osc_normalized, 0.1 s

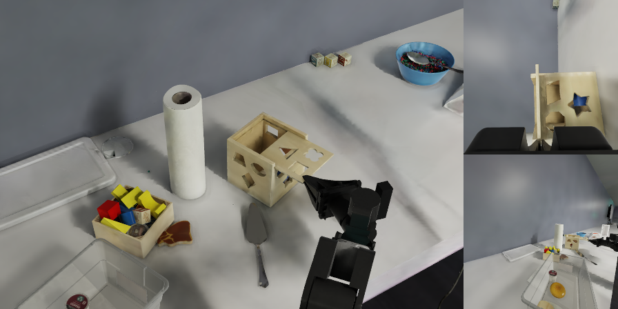R 424 -313 129, 97 -22 -3, -2 3 -100, 3. Camera -302 309 1067, 64 -38 -67, -51 -86 0

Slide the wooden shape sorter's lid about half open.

[0.003, 0.005, 0.009, -0.012, 0.006, 0.014, -0.16]
